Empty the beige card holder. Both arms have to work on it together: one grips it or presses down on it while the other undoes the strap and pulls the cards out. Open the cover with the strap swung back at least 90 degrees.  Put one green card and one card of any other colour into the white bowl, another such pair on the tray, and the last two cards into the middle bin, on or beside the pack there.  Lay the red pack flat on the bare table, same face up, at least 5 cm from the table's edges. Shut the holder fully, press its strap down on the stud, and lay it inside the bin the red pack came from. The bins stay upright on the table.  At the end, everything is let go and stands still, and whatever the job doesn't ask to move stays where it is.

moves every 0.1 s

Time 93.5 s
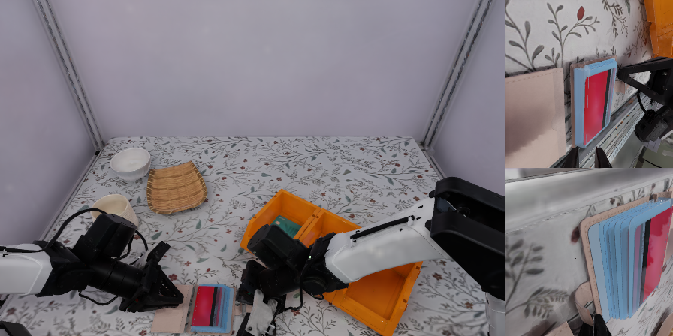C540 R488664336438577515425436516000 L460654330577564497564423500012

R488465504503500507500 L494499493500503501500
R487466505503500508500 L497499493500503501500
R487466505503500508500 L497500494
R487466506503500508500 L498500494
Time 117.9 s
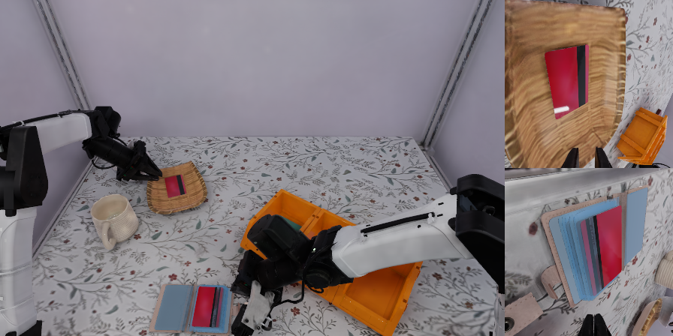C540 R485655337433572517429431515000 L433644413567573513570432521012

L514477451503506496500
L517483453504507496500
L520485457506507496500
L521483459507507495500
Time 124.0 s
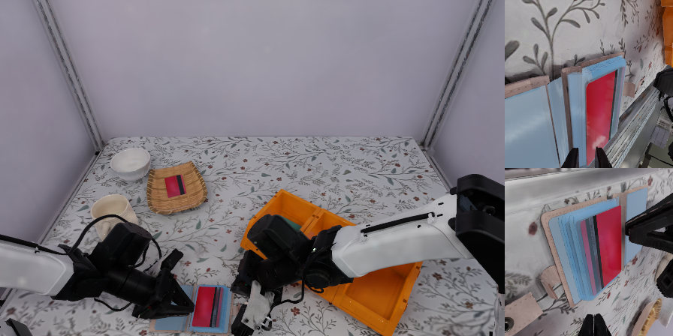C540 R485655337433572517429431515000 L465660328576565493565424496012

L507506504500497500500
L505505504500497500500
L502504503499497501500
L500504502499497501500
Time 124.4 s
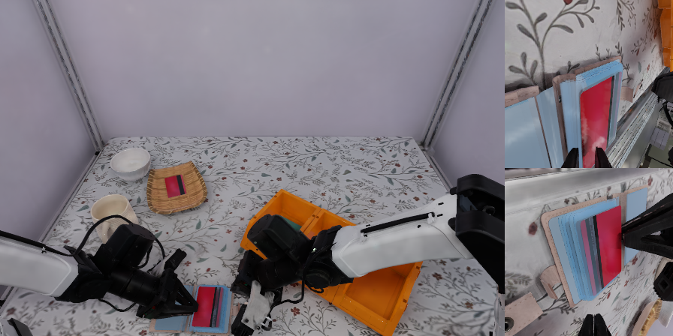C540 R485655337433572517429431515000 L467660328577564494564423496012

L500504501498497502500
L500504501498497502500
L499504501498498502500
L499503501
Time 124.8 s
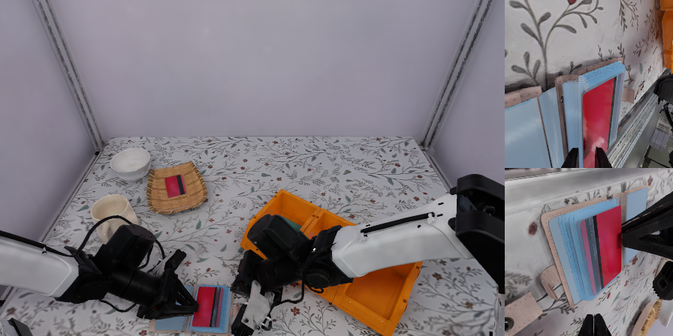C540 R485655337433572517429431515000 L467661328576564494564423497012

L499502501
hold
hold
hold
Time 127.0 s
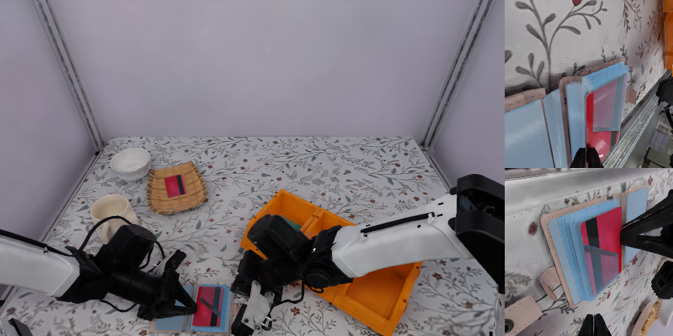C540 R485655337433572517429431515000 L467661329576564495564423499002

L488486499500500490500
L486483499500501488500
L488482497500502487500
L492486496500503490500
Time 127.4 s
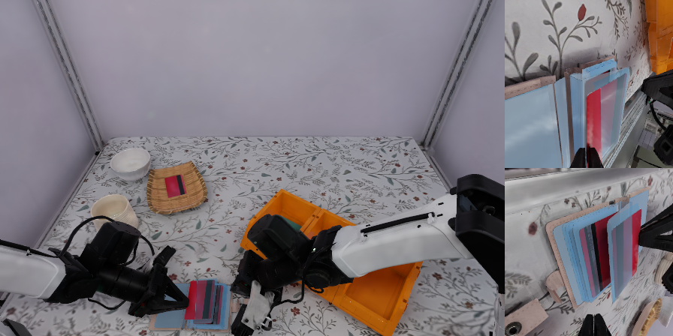C540 R485655337433572517429431515000 L463657330581558497558419501002

L497490493501504492500
L499493493501505495500
L500495493501504495500
L499495494501503496500
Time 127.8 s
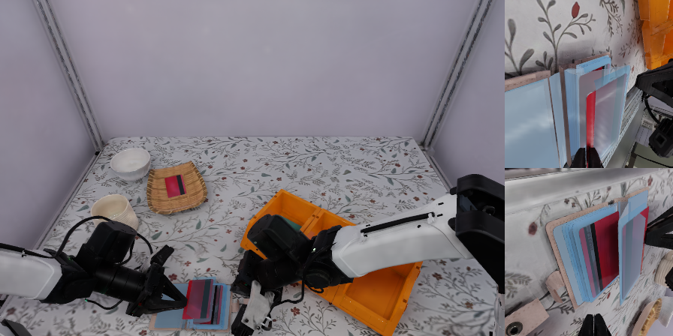C540 R485655337433572517429431515000 L462656330582556496557417500002

L499495495500503496500
L500495497501503496500
L500497498500502497500
L501499498
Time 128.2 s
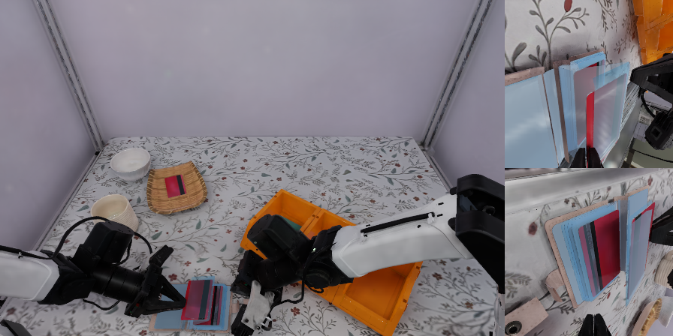C540 R485655337433572517429431515000 L462655329584554494554416499002

hold
hold
hold
hold
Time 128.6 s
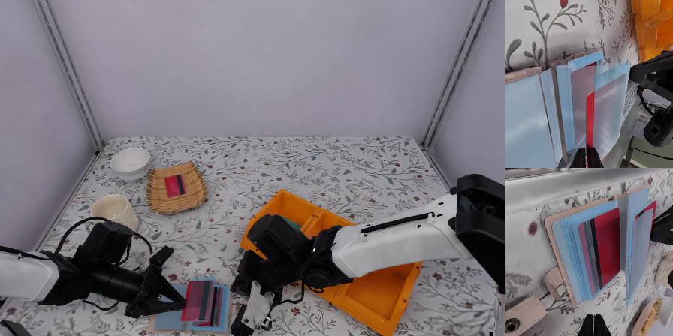C540 R485655337433572517429431515000 L462655328585553493553415499002

hold
hold
hold
hold
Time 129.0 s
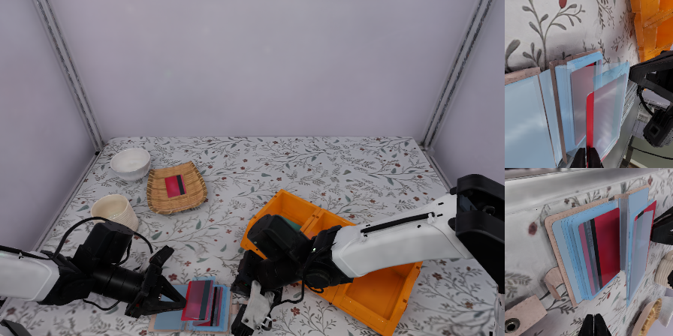C540 R485655337433572517429431515000 L462655328585553493553415499002

R491504502
R481507503
R474510503
R473512502
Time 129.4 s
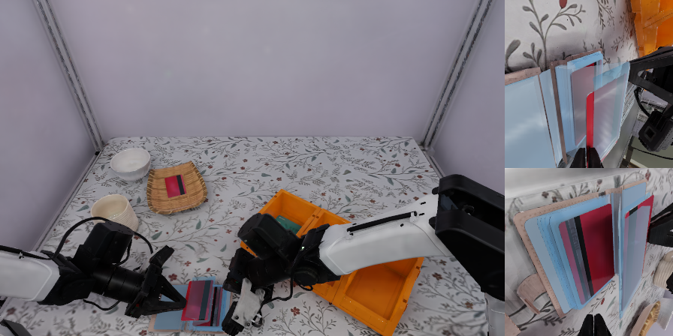C540 R480656339433572517430430514000 L462655328585553493553415499002

R475511498
R476508498
R485505498
R493504498
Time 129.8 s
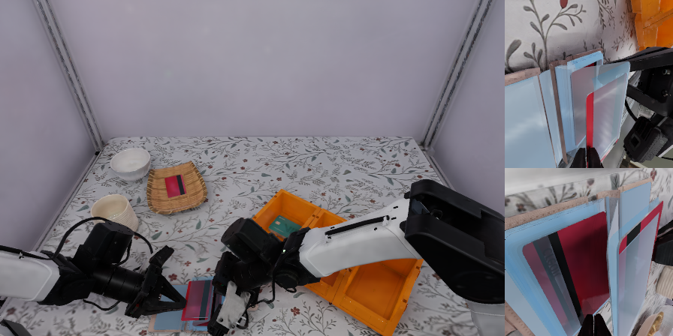C540 R474660340434573518429432514000 L462655328585553493553415499001

R497503497
R500506496499500500500
R504510496498500499500
R508515496498500497500
R512519496498500495500
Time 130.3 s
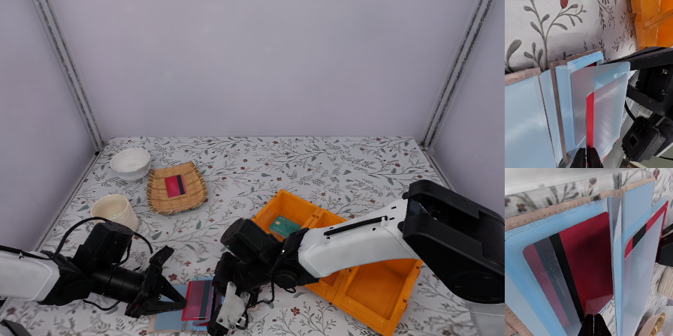C540 R474660340434573517428432514000 L462655328585553493553415499001

R516522496498500494500
R515521495498500494500
R514520495498500494500
R514519494497500494500 L494499501500500498500
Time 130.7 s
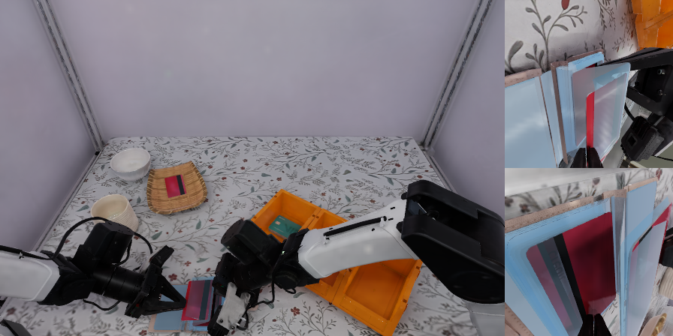C540 R474661340434573517428432514000 L462655329584553494553415499001

R514519494497500494500 L489498501500500495500
R514519494497499494500 L484498500500500493500
R514519493498499494500 L482496498500502490500
R514519493498499494500 L481492498502503490500
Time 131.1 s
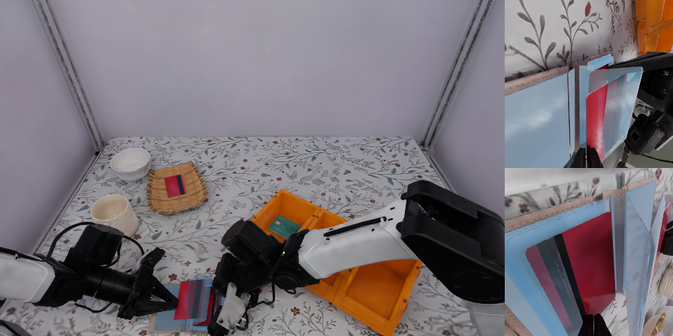C540 R474661340433573518429431514000 L457656329586550496550414503001

R514519493497500494500 L480490498503504489500
R514519494497500493500 L476490498503504491500
R515519494497500493500 L474490494502505492500
R515519494497500492500 L477488490501506493500
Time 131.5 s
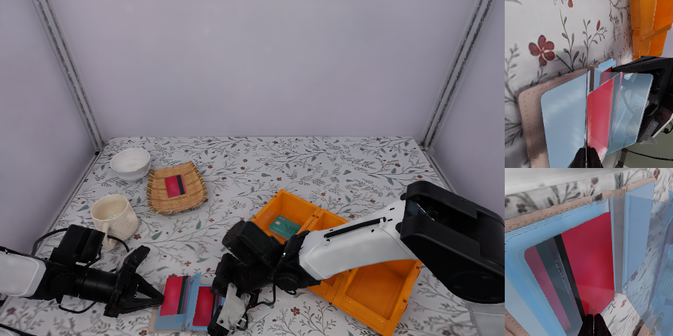C540 R474661340433572518430430514000 L449656332588547499547412503001

R515518494497500493500 L481484490501507494500
R508512494497500495500 L487481490500507495500
R503506494497500496500 L491480489499506496500
R502505494497500497500 L496483489499505497500
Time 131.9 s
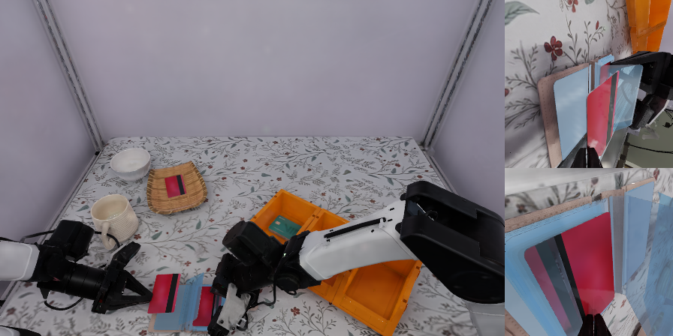C540 R474661340432572518430430514000 L444654332588547497547412499001

R499501496498500498500 L497484489498504498500
R496498497 L497485492498503498500
R494495497498500499500 L497486495
R492493497 L497488496498501499500
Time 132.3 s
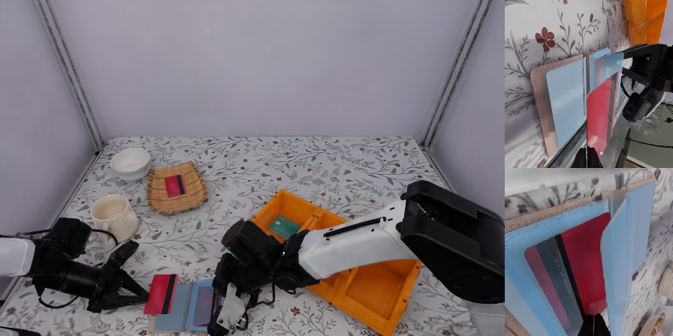C540 R474661340433573518429431514000 L443652330588548494548412498001

R490492497 L498490496
R487490498 L499490497
R485489498 L499492499
R484487499 L499493499
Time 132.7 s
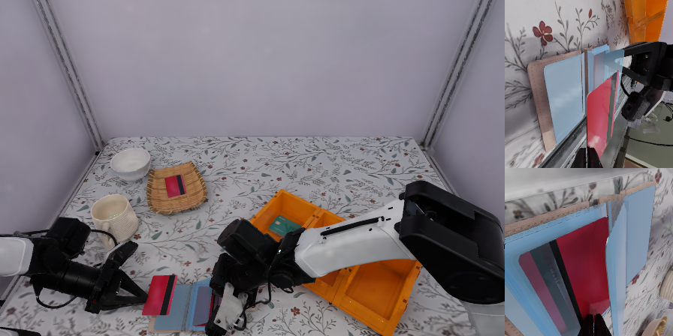C540 R473661339435574516427433514000 L443651330587548494548412498001

R486487499500501503500 L499493500
R488487500500501504500 L499493500
R489487500500501504500 L499494500
R489487501500501505500 L500495499
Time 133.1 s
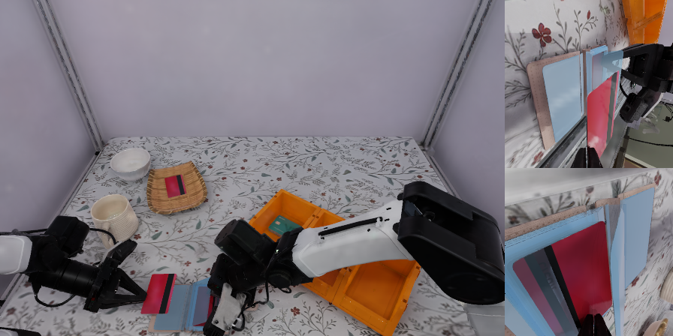C540 R472661339436575516427434515000 L443650330587548494548412498001

R489487501500501505500 L501497499
R489487501501501504500 L501497499
R489487501501500504500 L501497500
R490488501501500504500 L501497500
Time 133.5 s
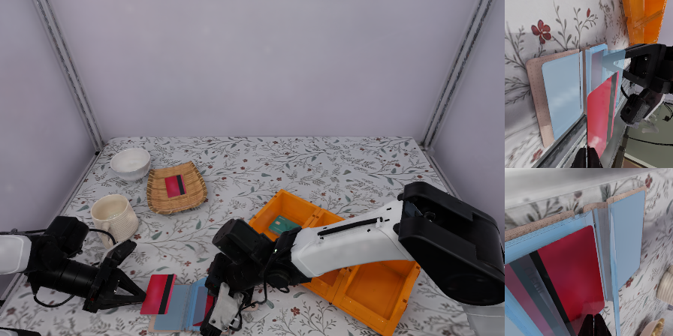C540 R470659338434574516428432515000 L443650329588548493548412499001

R494492502501500503500 L501498501
R498497502
R499498502
R499498502
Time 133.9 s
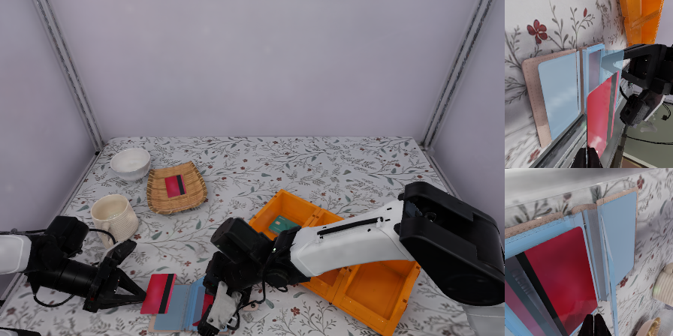C540 R470658339434573516428432515000 L443649329588547493547412499001

R499498502
R499498502
R499498501
hold
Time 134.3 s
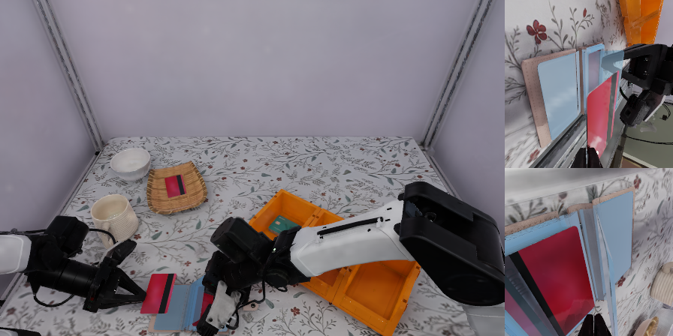C540 R469658339433572517429431515000 L443649329588547493547412499001

hold
hold
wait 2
L500491502500500504500
L500481505500501508500
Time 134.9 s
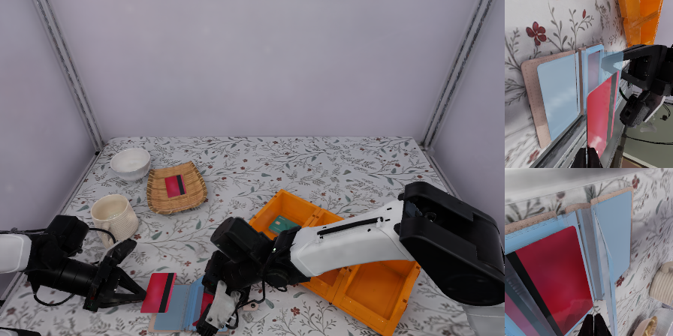C540 R469658339433572517429431515000 L443648331588547494547412498000

L495470510500499508500
L488466509498497508500
L488482500494497507500
R497498500 L484495507493495507500
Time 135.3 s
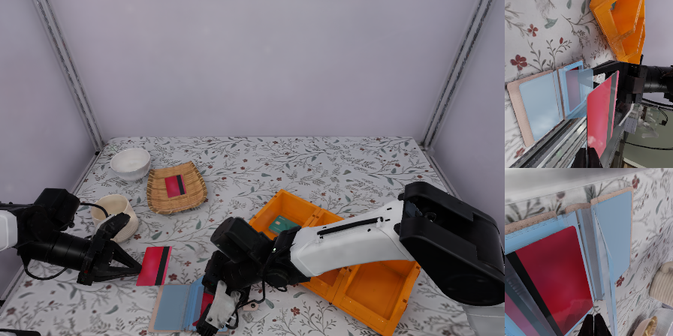C540 R469658339433572517429431515000 L442636337587549498549413496000

R493495500 L483505516493494507500
R488492501 L480506530495493507500
R489493500 L484506524498495507500
R489496499 L484505525499495507500
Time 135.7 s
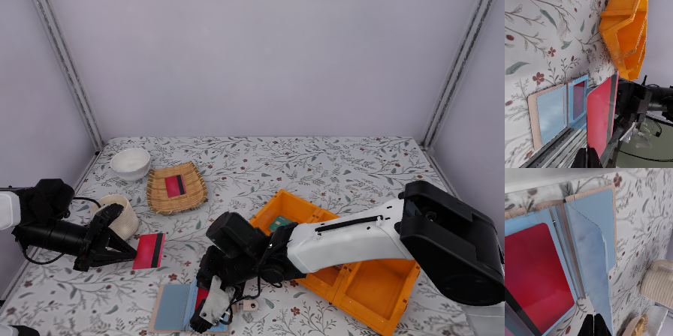C540 R466654340431570518431429514000 L437636345586551502550414504000

R491502497 L484506527499495506500
R489502497498500497500 L480506537498493506500
R490502497 L484507529498494506500
R490502497498500499500 L484506529499494506500
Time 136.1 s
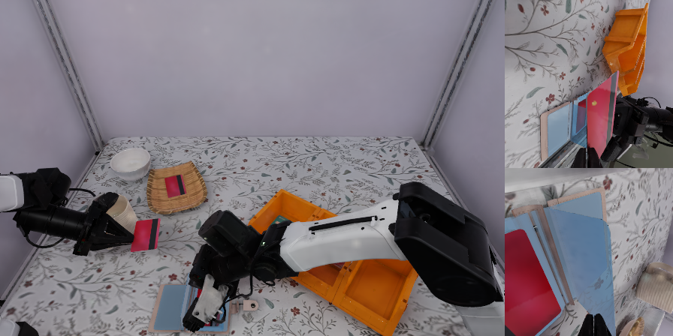C540 R463653340431570517431429513000 L433636355585552507551415508000

R489503497 L484505532500494507500
R487504498499501499500 L480505541499492507500
R489503497 L483507533498493506500
R488504497499501500500 L483507532498492506500
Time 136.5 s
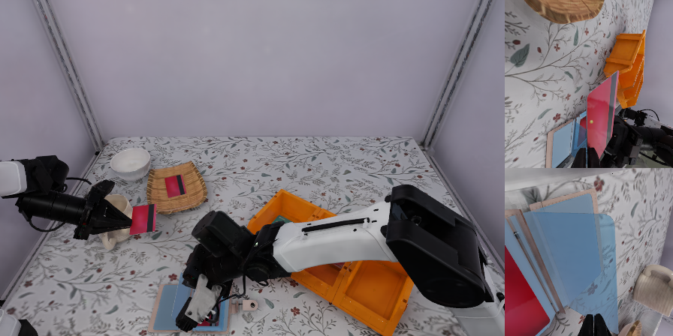C540 R459653340430569518432428513000 L429636366584553512552415511000

R488504497 L482507533498492506500
R485505499499500501500 L479505541498491506500
R488505499 L482506535499492506500
R488506498499500502500 L482506534498492506500
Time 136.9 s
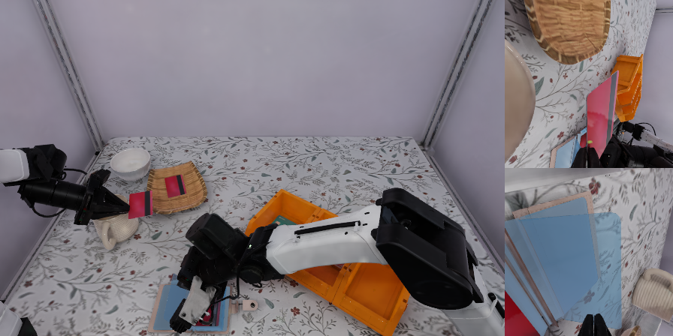C540 R457655340430569517432428513000 L425636377582555517553416515000

R486506498 L483506534498491506500
R482505498500501504500 L480505542498490506500
R483502499500500505500 L482506534498491506500
R485503499500500505500 L481506535498491506500
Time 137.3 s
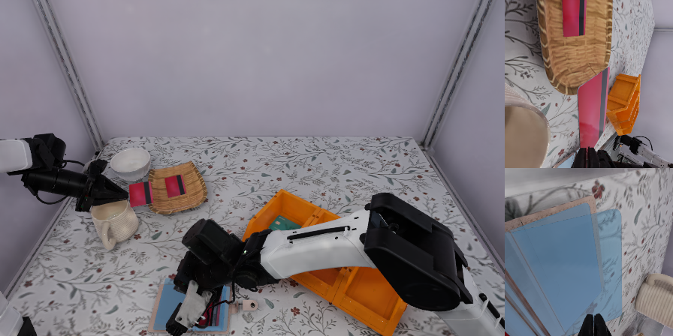C540 R454658340429568517433427513000 L421636388580556523553417519000

R485503500501500505500 L481506536497490506500
R484504500501501505500 L479506543497489506500
R486503500500501505500 L482507535498491506500
R487503499500500505500 L481507535498491506500
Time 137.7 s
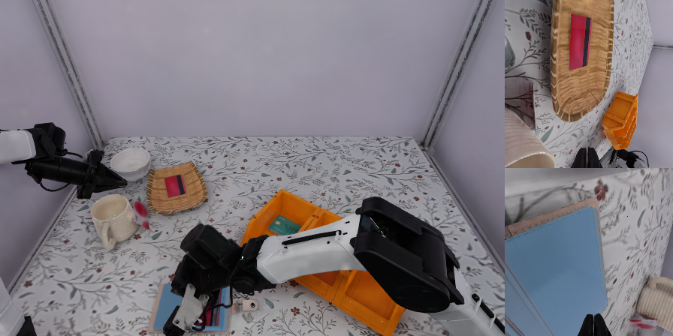C540 R452661340428567518435425513000 L416636400577557527552418524000

R487503500500500505500 L480506536498490506500
R487505500500500504500 L477505543498489506500
R489505500500500503500 L481505534497490505500
R491503499 L481506535497490505500
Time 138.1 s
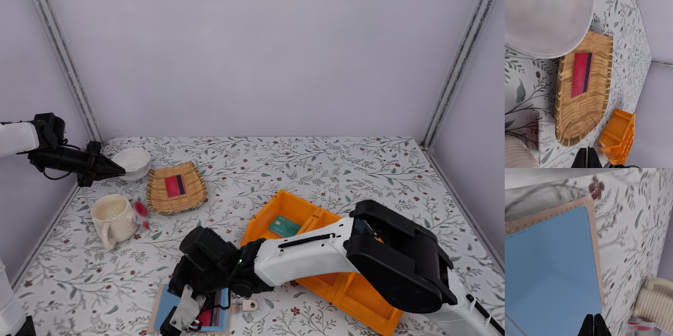C540 R450662341425564519437423512000 L412636411574559533552419528000

R494503498 L481506536497490505500
R495503497 L478505543497489506500
R495503497 L481507533497490505500
R499495496 L480508531495489505500
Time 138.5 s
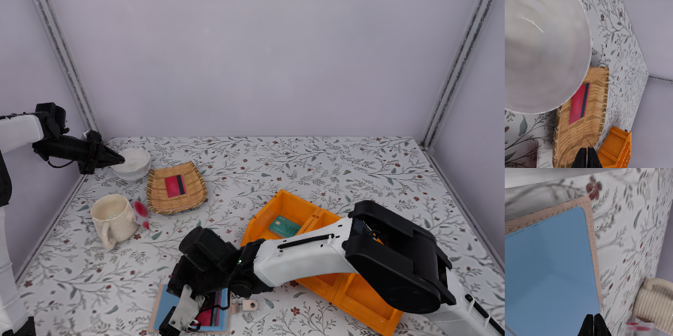C540 R449662341425563519438423512000 L408636423571559538551420530000

R504488495499500499500 L480508532495489505500
R510480495 L477506541496488505500
R511480496499501498500 L481507532496489505500
R522473495499501496500 L486509516494491504500
